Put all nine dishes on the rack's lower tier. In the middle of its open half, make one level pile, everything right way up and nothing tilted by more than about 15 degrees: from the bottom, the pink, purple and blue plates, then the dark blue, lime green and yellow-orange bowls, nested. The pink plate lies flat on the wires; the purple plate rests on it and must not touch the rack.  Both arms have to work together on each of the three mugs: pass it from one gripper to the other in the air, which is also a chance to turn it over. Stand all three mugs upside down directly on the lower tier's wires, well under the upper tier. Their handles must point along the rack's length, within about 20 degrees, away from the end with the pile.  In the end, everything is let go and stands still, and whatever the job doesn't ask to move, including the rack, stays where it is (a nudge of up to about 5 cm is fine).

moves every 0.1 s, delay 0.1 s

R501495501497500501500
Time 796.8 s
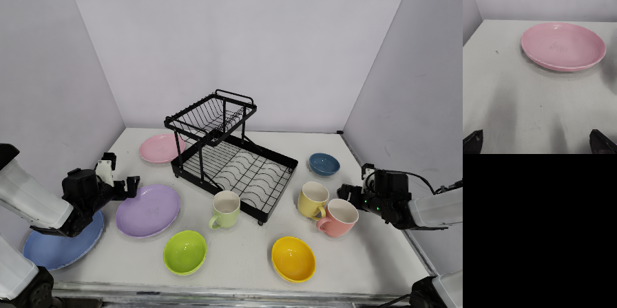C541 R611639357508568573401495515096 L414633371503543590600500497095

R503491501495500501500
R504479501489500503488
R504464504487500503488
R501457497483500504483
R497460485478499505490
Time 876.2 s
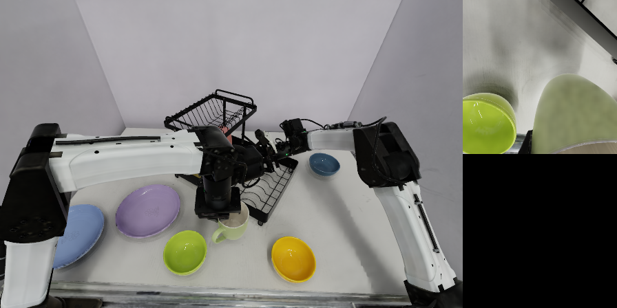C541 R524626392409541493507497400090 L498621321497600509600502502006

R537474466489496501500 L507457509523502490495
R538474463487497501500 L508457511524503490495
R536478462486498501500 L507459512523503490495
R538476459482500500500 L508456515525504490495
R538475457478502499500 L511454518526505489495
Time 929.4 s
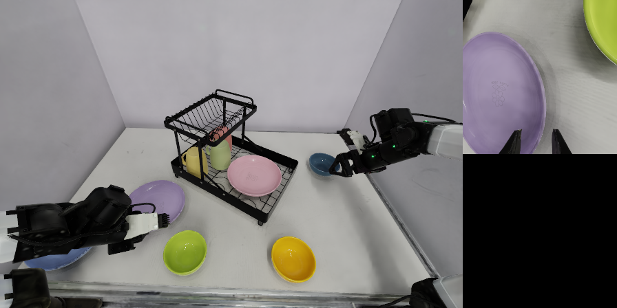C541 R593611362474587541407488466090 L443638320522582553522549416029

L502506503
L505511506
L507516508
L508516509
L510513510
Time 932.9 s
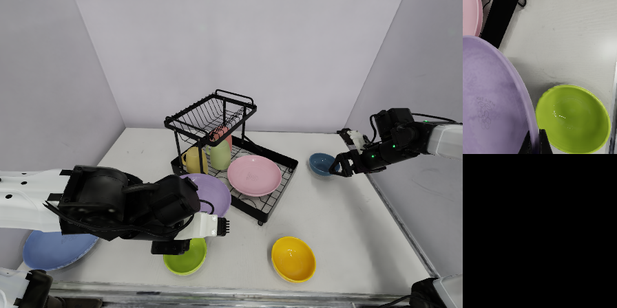C541 R593611362474587541407488466090 L482616308526587542499544410006

L544483507499509500495
L543483511499510500495
L541484515499511500495
L539484522499510500495
L535484529499510500495
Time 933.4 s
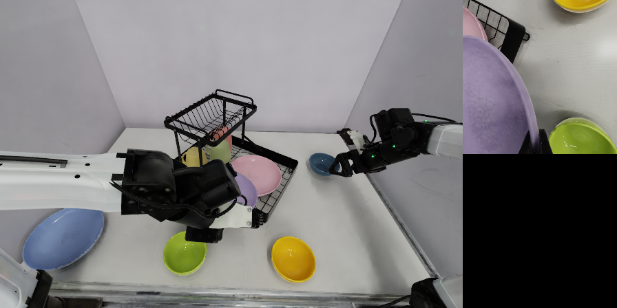C541 R593611362474587541407488466090 L498613313528588538491542410006

L532485531499510500495
L530485533500510499495
L529486533500511498495
L528487534500511497495
L521487524500510497495
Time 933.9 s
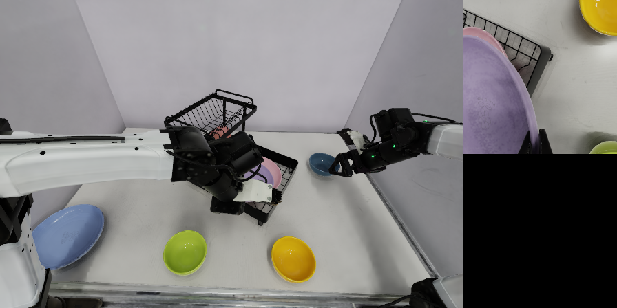C541 R593611362474587541407488466090 L509612328529589535485541410006

L520488525501510496495
L520489526502511495495
L526488534502512493495
L522488529502510493495
L519493531502509492495
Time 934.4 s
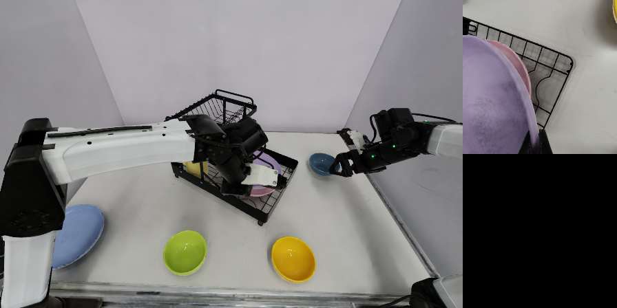C541 R593611362474587541407488466090 L514614340533588533480541411006

L516497529502508491495
L518497532502508490495
L518493528503507490495
L517495519503506490495
L516495508503506491495
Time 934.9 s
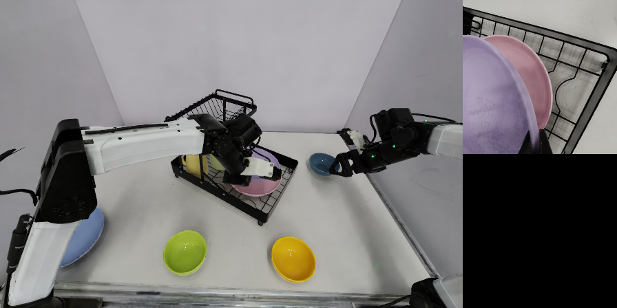C541 R593611362474587541407488466090 L514621351535588531478540411006

L516496503503505491495
L513501501502505493495
L511501500501505494495
L511497501502504494495
L511496502502504494495
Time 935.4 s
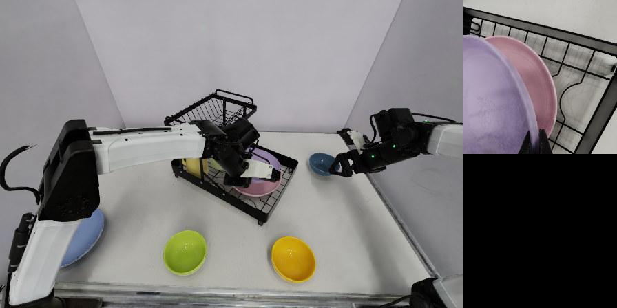C541 R593611362474587541407488466090 L516624352538587531478541412006

L510499501502504495495
L509500501501504495495
L509501501501503495495
L509500501501503495495
L509497501501503495495
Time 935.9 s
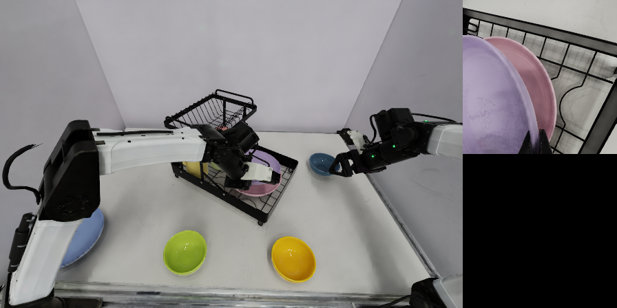C541 R593611362474587541407488466090 L516627352539587531478542412006

L509493501501503495495
L509491501501503495495
L509491501501503496495
L508491501501503496495
L508492501501503496495
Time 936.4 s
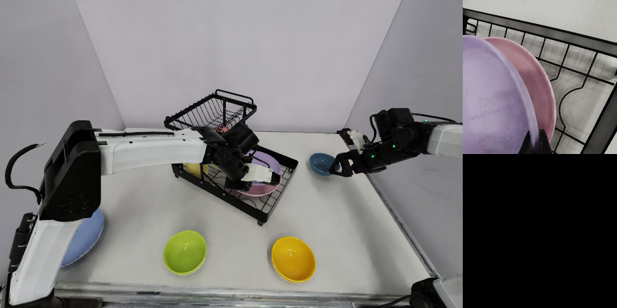C541 R593611362474587541407488466090 L517628352540586531478542412006

L507492501501503496495
L505493501501502497495
L503494501
L502495501
L501496501
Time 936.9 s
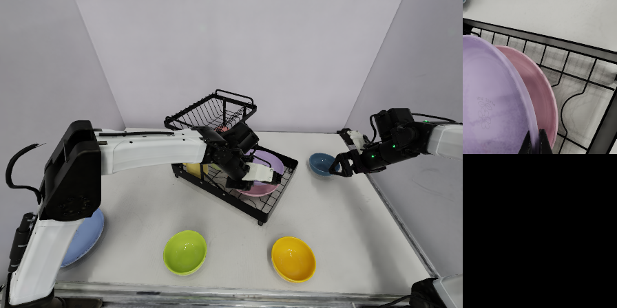C541 R593611362474587541407488466090 L518627352543585530477543413006

L501495501
L500496501
L500496501
L500498500
L500498500
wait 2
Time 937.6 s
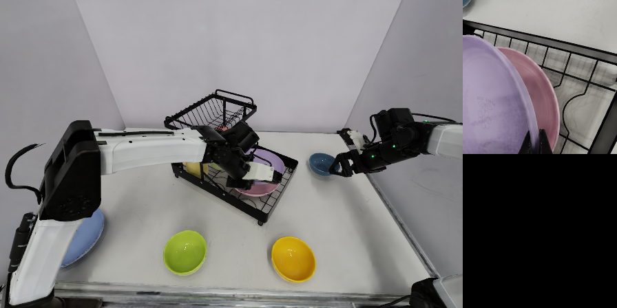C541 R593611362474587541407488466090 L519626352544585530477543413006

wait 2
L498505500
L498511500501499501495
L497520500
L496528501502499501495
L495532500
L496530500
L498523502
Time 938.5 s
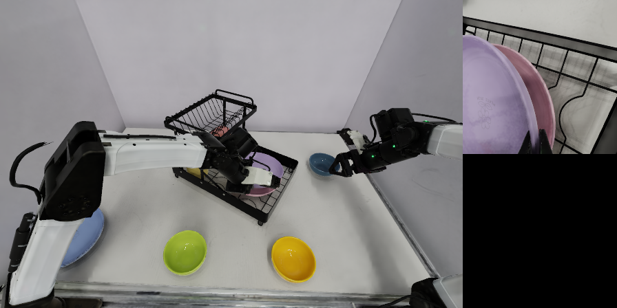C541 R593611362474587541407488466090 L518631352544584531477543413006

L498522502
L497521501
L496521500
L495520500500499503495
L494520499500499503495
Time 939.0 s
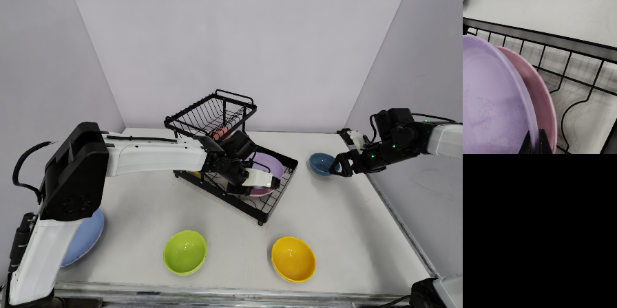C541 R593611362474587541407488466090 L519632353546583532478546414006

L494520499500499504514
L494519498499500504512
L497512499500500503511
L497508498
L494502496
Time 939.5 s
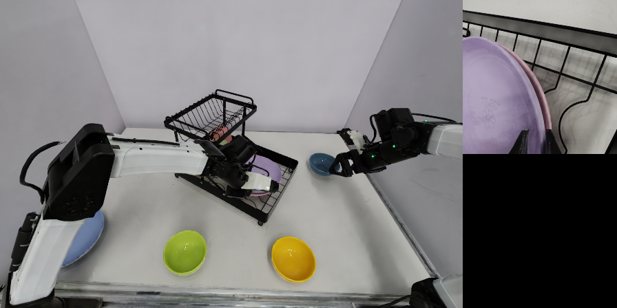C541 R593611362474587541407488466090 L519636353545583533478546414017

L491497494
L485486490
L479475486498500502500
L471460479498494503500
L466447475498488504500
